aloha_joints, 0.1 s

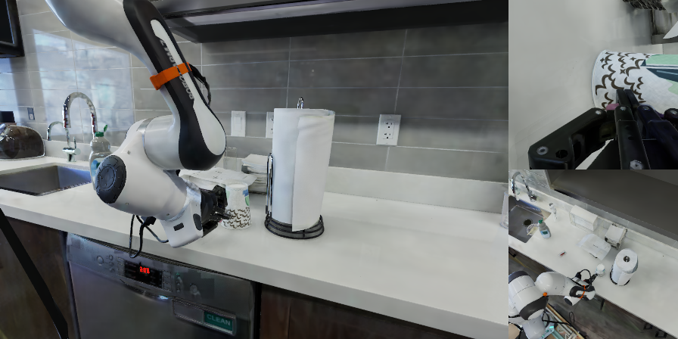R joints -16 2 3 -155 157 140 -70, 503 -78 42, 87 5 -49, 50 -16 85, 4. Camera 12 -460 312, 84 50 -22, 52 -85 3
[-0.285, 0.038, 0.052, -2.705, 2.739, 2.451, -1.220, 0.05]

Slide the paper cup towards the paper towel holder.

[-0.266, 0.188, 0.067, -2.520, 2.762, 2.521, -1.200, 0.05]
